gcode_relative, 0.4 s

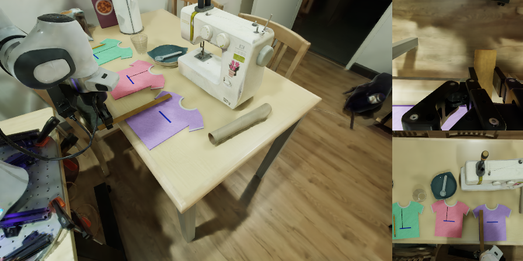R 305 112 34, -3 -2 -100, -17 98 -1, 25. Camera 351 -428 552, 32 53 -78, 86 -50 1

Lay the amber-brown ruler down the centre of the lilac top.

G91 G1 X6.2 Y-41.3 Z-1.4 A-0.1 B-0.2 C-0.1 S0.0
